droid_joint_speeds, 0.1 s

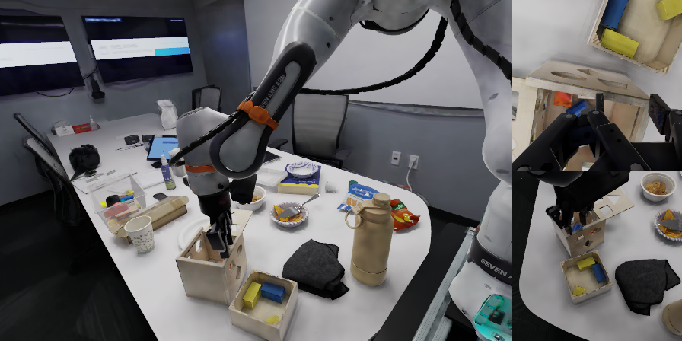R joints -15 34 44 -120 -31 136 5, 475 277 169, -11 -1 -99, -69 72 7, 47. Camera 32 516 603, 71 -57 -42, -66 -75 -10

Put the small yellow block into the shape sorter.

[-0.02, -0.09, -0.01, -0.24, 0.25, 0.05, 0.54, 0.46]
